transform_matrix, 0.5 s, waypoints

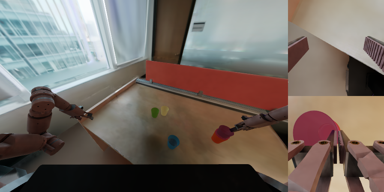R 352 -610 154, 22 13 -97, -2 -99 -13, 3. L 439 437 161, 29 -2 -96, 1 -100 2, 81. Base. Camera 56 2 675, 79 0 -61, 0 -100 0
right matrix: 0.976 -0.021 0.217 0.352 -0.049 -0.991 0.127 -0.610 0.212 -0.135 -0.968 0.154; gripper: 0.003
left matrix: 0.956 0.008 0.294 0.439 0.014 -1.000 -0.018 0.437 0.294 0.021 -0.956 0.161; gripper: 0.081
base: 0.000 0.000 0.000

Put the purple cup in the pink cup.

right matrix: 0.977 -0.017 0.213 0.352 -0.045 -0.991 0.128 -0.610 0.209 -0.134 -0.969 0.132; gripper: 0.000
left matrix: 0.956 0.008 0.295 0.440 0.014 -1.000 -0.017 0.437 0.294 0.021 -0.955 0.161
